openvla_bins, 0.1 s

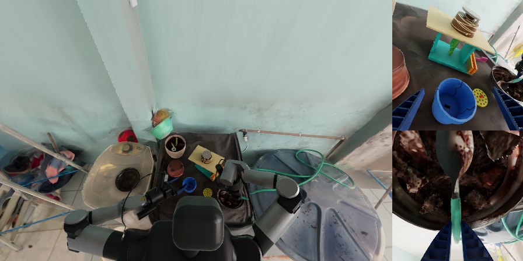R 278 412 961, 35 71 62, 31 -71 64, 13. L -90 324 981, 76 -25 60, 64 10 -76, 101. Camera 1063, 1 -66 -75

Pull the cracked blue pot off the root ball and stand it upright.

128 128 128 128 128 128 0 128 120 126 116 129 120 255
